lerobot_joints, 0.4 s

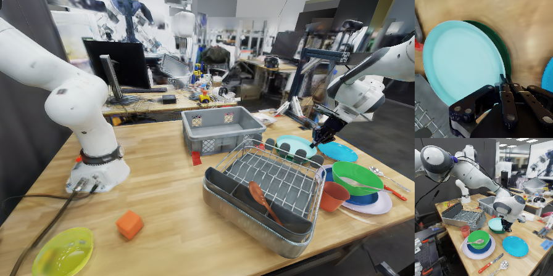R joints 3 61 -27 -82 61 122 140, 678 -139 50, 10 39 -92, -23 -89 -40, 3. Camera 177 574 527, 80 -25 -55, -28 -96 3
{"j1.pos": 2.6, "j2.pos": 61.4, "j3.pos": -26.8, "j4.pos": -81.7, "j5.pos": 60.5, "j6.pos": 122.2, "j7.pos": 139.7, "grip.pos": 3}

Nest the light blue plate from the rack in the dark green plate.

{"j1.pos": 1.9, "j2.pos": 63.5, "j3.pos": -26.3, "j4.pos": -79.8, "j5.pos": 61.6, "j6.pos": 122.6, "j7.pos": 138.8, "grip.pos": 0}
